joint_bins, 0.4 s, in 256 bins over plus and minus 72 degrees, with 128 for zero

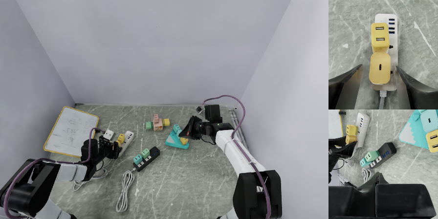R joints 7 94 74 -29 -35 28, 384 -149 194, 47 64 -61, 7 -72 -69, 0. L joints -11 97 28 44 12 5, 390 198 57, 84 -37 -40, -40 -92 1, 55. Camera -61 -64 864, 67 0 -74, 1 -100 1

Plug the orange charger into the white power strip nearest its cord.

128 128 128 128 128 128 0 128 128 128 128 128 128 161
